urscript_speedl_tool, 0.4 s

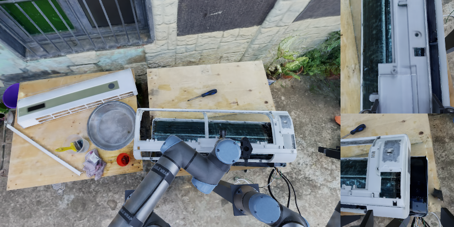R 621 732 58, -23 92 32, 97 23 4, 87. L 244 874 84, 21 97 15, -3 15 -99, 67. Camera 1143, 0 96 27, 100 0 0

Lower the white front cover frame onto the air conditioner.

speedl(in_tool([0.000, 0.000, 0.000, 0.00, 0.00, 0.00]), a=5) # right
rq_move(1) # right
speedl(in_tool([0.049, 0.019, 0.009, 0.00, 0.00, 0.00]), a=5) # left
rq_move(176) # left
